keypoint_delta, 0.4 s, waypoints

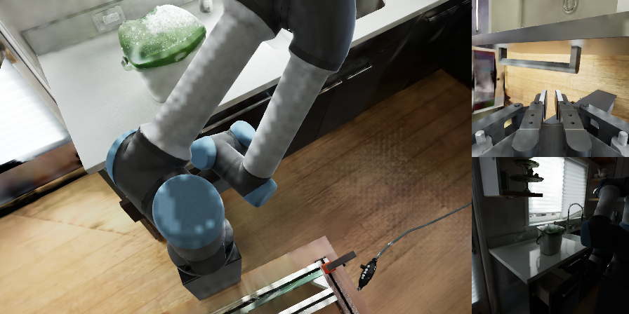R -139 897 406, -55 81 -22, 65 57 49, 12. Camera 849, -1 86 51, 100 1 0

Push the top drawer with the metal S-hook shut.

R491526513507506506492493495
